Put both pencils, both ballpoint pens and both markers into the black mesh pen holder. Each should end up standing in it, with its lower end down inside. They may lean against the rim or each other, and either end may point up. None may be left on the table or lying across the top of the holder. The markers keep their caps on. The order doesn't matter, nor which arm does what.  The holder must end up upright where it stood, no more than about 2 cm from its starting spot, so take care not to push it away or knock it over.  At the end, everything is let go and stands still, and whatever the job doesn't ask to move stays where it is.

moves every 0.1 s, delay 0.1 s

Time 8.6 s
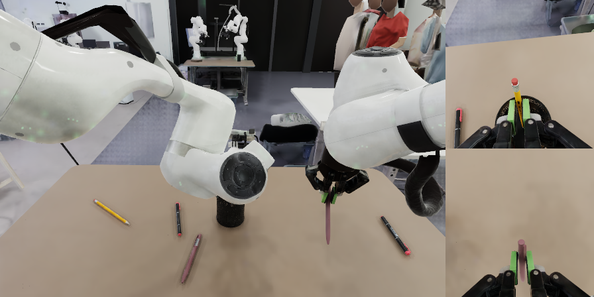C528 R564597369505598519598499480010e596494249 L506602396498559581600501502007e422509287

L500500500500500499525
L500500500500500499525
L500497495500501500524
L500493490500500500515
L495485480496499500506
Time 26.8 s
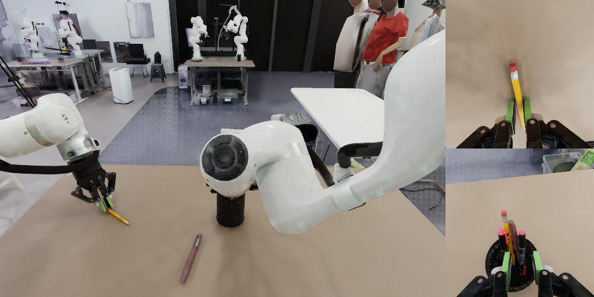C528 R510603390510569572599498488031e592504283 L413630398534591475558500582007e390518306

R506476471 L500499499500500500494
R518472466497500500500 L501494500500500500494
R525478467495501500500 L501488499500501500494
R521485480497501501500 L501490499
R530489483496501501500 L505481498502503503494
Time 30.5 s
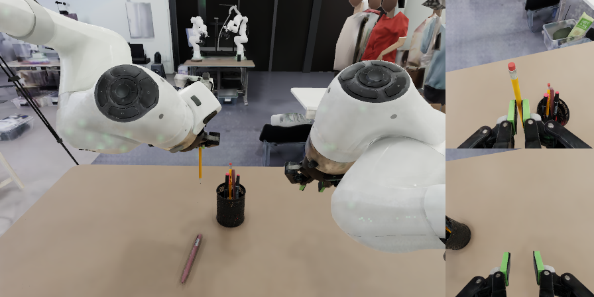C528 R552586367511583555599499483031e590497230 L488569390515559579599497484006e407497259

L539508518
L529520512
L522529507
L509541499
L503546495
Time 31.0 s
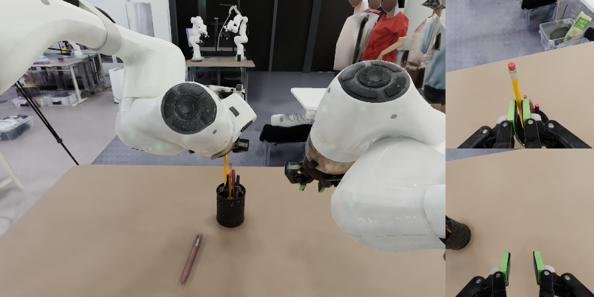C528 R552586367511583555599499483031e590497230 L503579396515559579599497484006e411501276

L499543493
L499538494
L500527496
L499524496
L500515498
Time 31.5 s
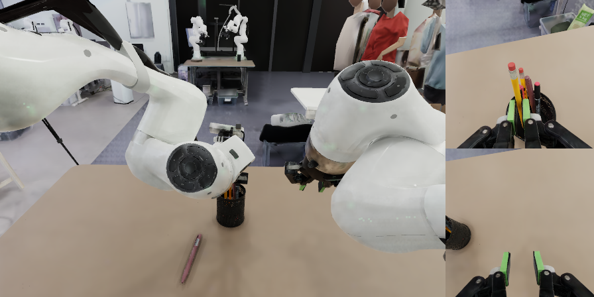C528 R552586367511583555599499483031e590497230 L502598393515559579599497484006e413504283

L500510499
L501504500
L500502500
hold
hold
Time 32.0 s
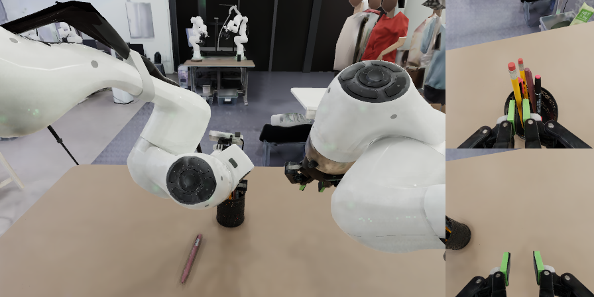C528 R552586367511583555599499483031e590497229 L502601392515559579599497484006e413505284

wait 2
R504498497499501500500 L501500500500500500525
R509496495 L500500500500500500525
R520490490497501501500 L499497495500500500524
R527487485495501502500 L498493490500500500515
R538481479493501502500 L494486475496500500506
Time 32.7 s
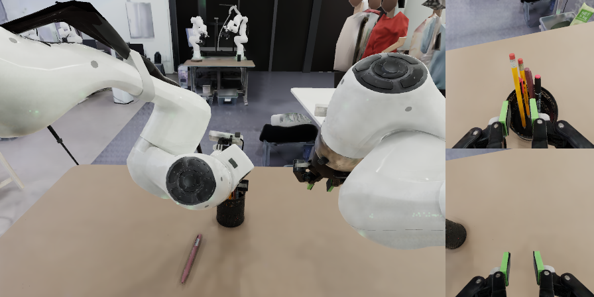C528 R557584365511584553598499481031e592498225 L502601391515559579599497484028e413504283

R543478476493501501500 L489482465492500501500
R540480478494501501500 L484488463485501504500
R533484482495501501500 L483497471482500505500
R516493491497501501500 L489504482485500503500
R509496495498500501500 L490506487485501503500
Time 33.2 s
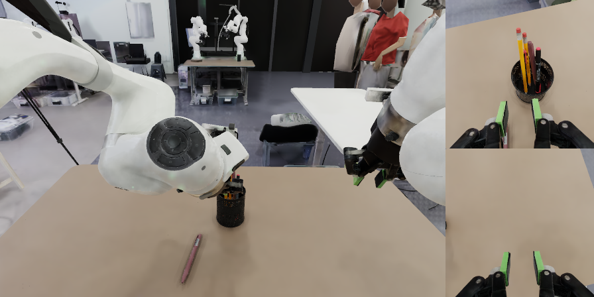C528 R577574355511589544598499478031e600502212 L496596377512575565599497484031e410499268

R501500498 L493507489487501503500
R506498496498500500500 L489512489481501504500
R504498497 L493507492486501503500
R502498498 L491513491480502503500
L488520491476501505500
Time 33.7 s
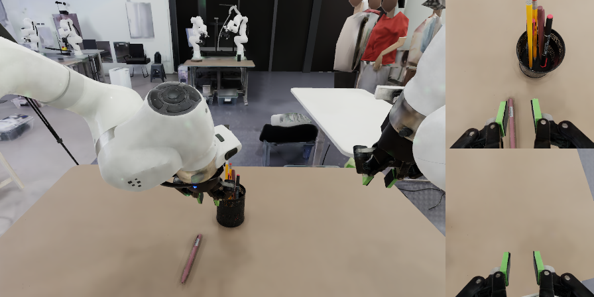C528 R578573354510590543598499479031e601503211 L491601372508590542599499484031e410499270

L486528489469502506500
L488527491471502505500
L490527491476501504500
L491527492481501504500
L496520494488501502500
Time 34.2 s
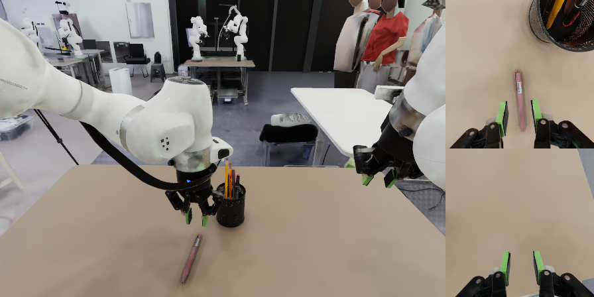C528 R578573354510590543598499479031e601503211 L483616366499600497598500483031e411504282

L499513495493500501500
L500504498
L501501498
hold
hold
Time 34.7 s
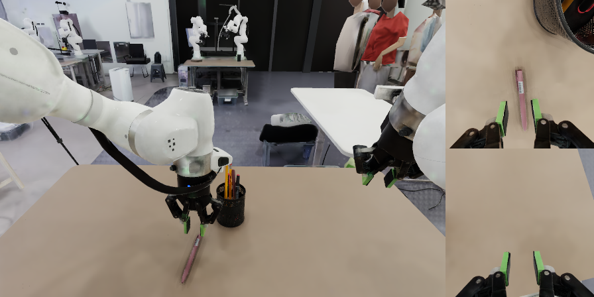C528 R578573354510590542598499479031e602503211 L483620365498600492598500483031e412507288

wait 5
L500506499
L501512499500501500500
L501520500
L500523501501502500500
L499520501
L500516501
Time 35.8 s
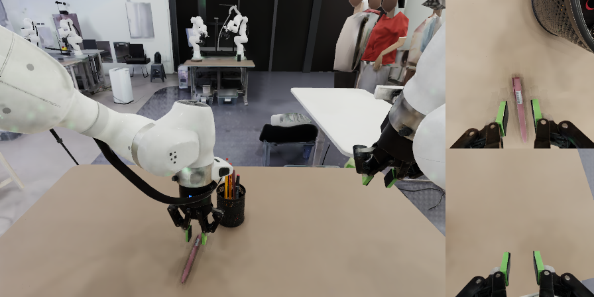C528 R578573354510590542598499479031e602503211 L484629365498600491598500480031e413509291

L500509501
L500506501
L499503501
hold
hold
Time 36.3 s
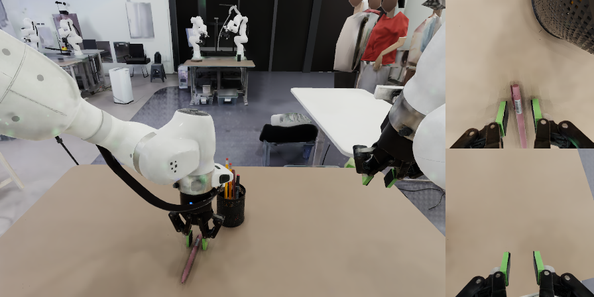C528 R578573354510590542598499479031e602503211 L484631365498600491598500480031e413510293

hold
hold
hold
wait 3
L500499499500500500469
L500499499500500500469
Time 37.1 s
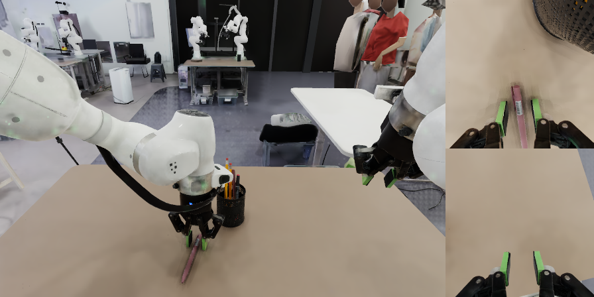C528 R578573354510590542598499479031e602503211 L484631365498600491598500481030e413510293

L500499499500500500472
L500499500499500500481
L500499500499500500490
L500499500499500500491
L501494500500500499491
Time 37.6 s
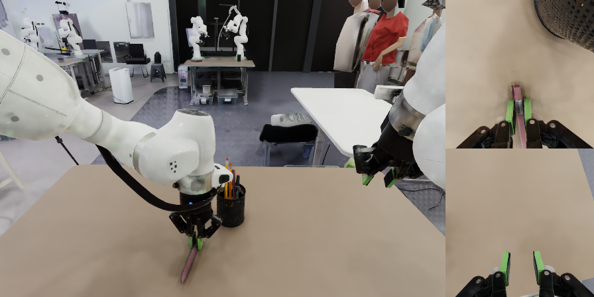C528 R578573354510590542598499479031e602503211 L483631365498600491598500481010e413509291

L501489500
L500474500505499499491
L499464499509498499491
L498457498517495498491
L497457497522494497491
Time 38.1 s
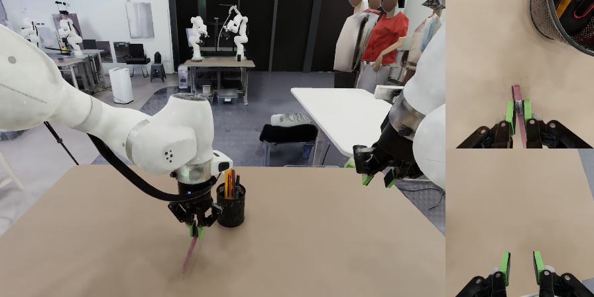C528 R578573354510590542598499479031e602503211 L484617366501600504599500484010e411504281

L497461498526493497491
L496464498526493498491
L497468500527493499491
L497469500527493500491
L497469499528493500491
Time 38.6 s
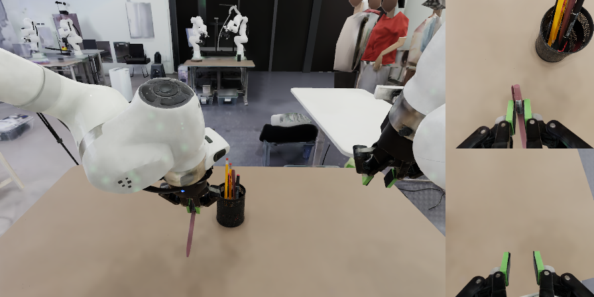C528 R578573354510590542598499479031e602503211 L483598365501587549600501497010e408497256

L497468501528492501491
L497468501528493502491
L498468501527493502491
L497468500527493502491
L497469500526493503491
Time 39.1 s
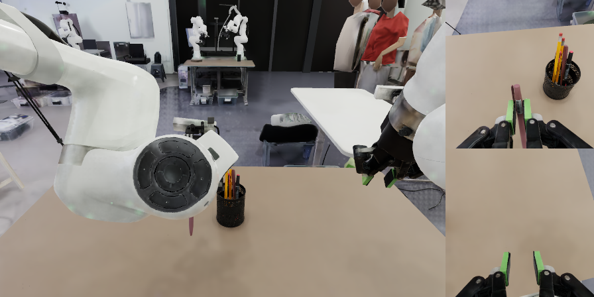C528 R578573354510590542598499479031e602503211 L482582365492558581600502509010e410497242

L499474500522494504491
L499478501518496503491
L499486502512497502491
L499490502508498501491
L500496500503499501491
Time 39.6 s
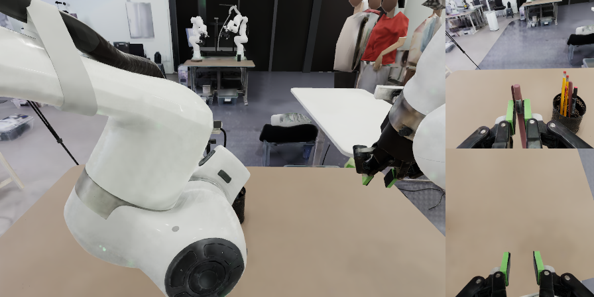C528 R578573354510590542598499479031e602503211 L481572365482529594598503518010e413499236

L501498501
hold
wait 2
L504499506
L508499510
L517498524
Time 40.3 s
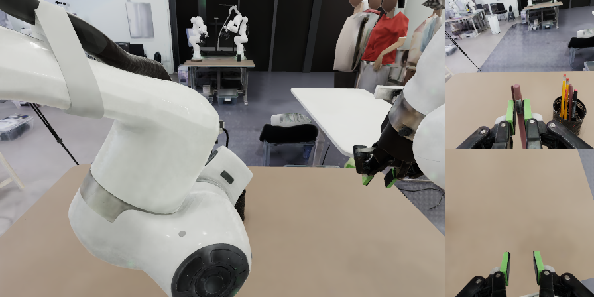C528 R578573354510590542598499479031e602503211 L482571366482528594598503518010e414499240

L524497533
L533496545
L536497550
L536500546
L532503540
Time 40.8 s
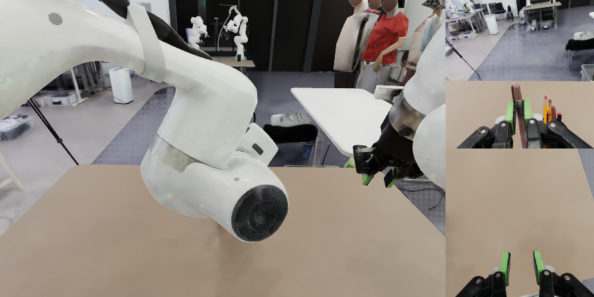C528 R578573354510590542598499479031e602503211 L496570386482528594598503518010e413501273

L525512525
L519522517
L510540505
L506547498
L502544492
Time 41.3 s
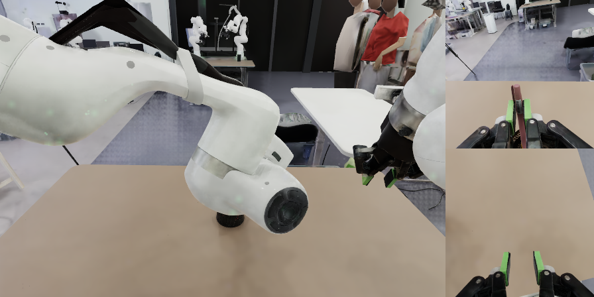C528 R578573354510590542598499479031e602503211 L505586395481529594598504518010e417514297

L501538492
L500529495
L500524496
L500514497
L501508498
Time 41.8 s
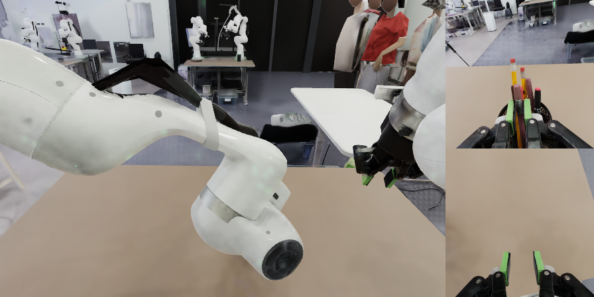C528 R578573354510590542598499479031e602503211 L505601393481528594598504518010e421519302

L501502499
hold
hold
hold
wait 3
L500500500500500500521
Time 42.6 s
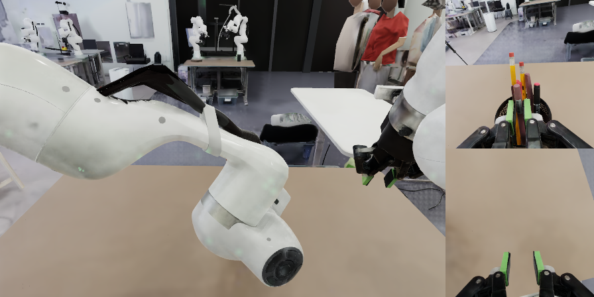C528 R578573354510590542598499479031e602503211 L506602392481528594598503518010e422520302

L500500500500500500521
L501498495500500500521
L502497490500500500513
L503493476
L504490466
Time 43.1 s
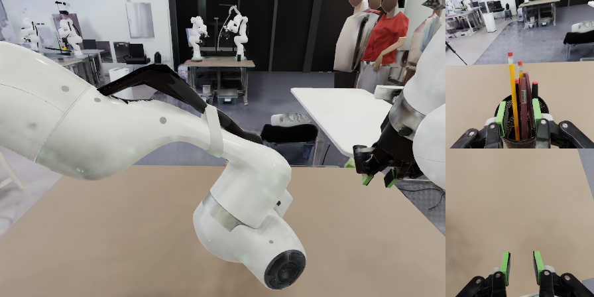C528 R578573354510590542598499479031e602503211 L507601390482527594598503518031e422519301

L506486453
L508485447
L506487452
L504489461
L501495477
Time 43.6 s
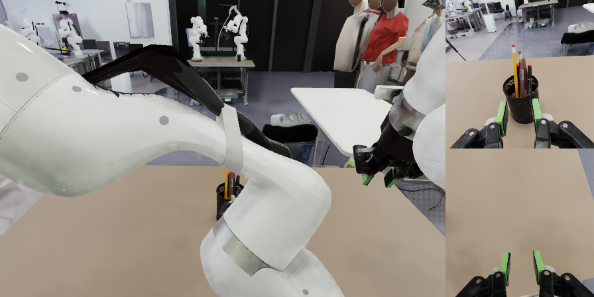C528 R578573354510590542598499479031e602503211 L511595367482527595598503518031e424512291

L501497485
L499499493
L498500497
L498500499
hold
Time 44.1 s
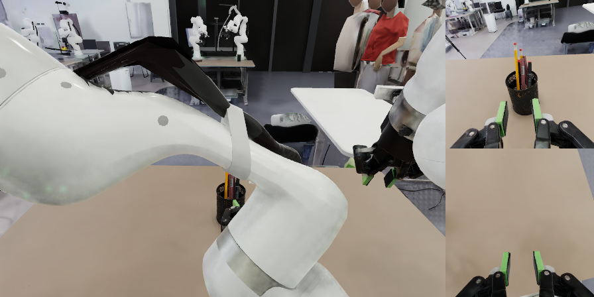C528 R578573354510590542598499479031e602503211 L512593361482527594598503518031e425511288

hold
hold
hold
hold
hold
hold
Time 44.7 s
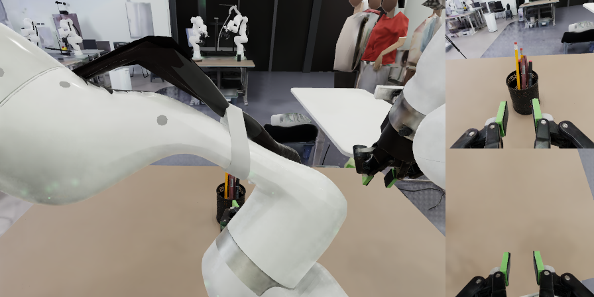C528 R578573354510590542598499479031e602503211 L512593361481527594598503518031e425510288

hold
hold
hold
hold
hold
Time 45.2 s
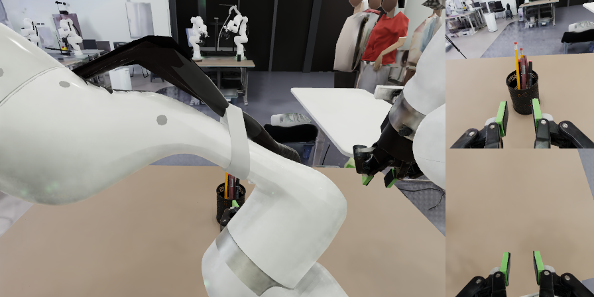C528 R578573354510590542598499479031e602503211 L512593361481528594598503518031e425510288

hold
hold
hold
hold
hold
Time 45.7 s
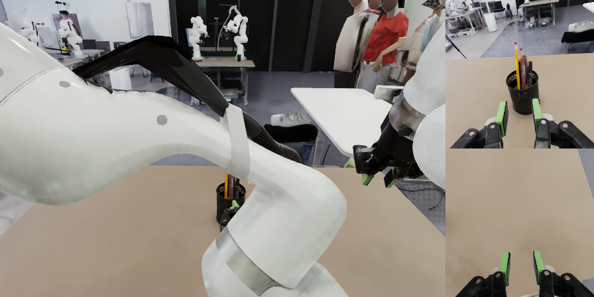C528 R578573354510590542598499479031e602503211 L512593361481528594598503518031e425510288

done
